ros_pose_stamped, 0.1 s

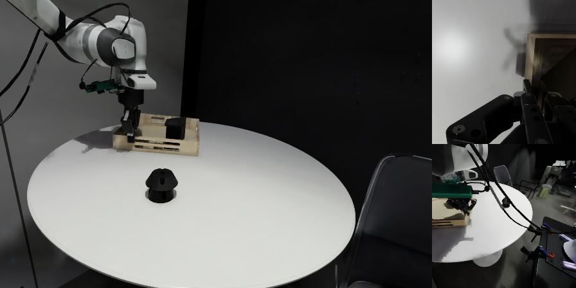R 657 190 44, 0 0 -100, 82 57 1, 10. Camera 194 -374 319, 82 44 -36, 51 -85 12
pose: {position: {x: 0.6568, y: 0.1895, z: 0.0436}, orientation: {x: 0.464, y: 0.886, z: 0.003, w: 0.000}}
gripper: {position: 0.0095}

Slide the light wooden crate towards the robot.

pose: {position: {x: 0.6595, y: 0.1896, z: 0.0407}, orientation: {x: 0.460, y: 0.888, z: -0.001, w: -0.002}}
gripper: {position: 0.0000}
